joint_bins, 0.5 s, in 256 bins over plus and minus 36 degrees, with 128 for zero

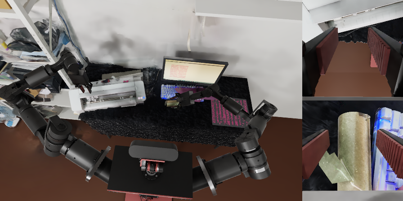R joints -57 50 56 -88 78 54 -64, 515 -121 54, 17 54 -83, 94 18 31, 63. L joints 26 18 -41 -100 -95 95 -50, 442 483 261, 0 0 -100, -1 -100 0, 40. Camera -160 6 1352, 46 3 -89, 9 -100 2

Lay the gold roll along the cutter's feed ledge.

128 130 127 130 127 127 127 190 128 128 128 128 128 128 128 120
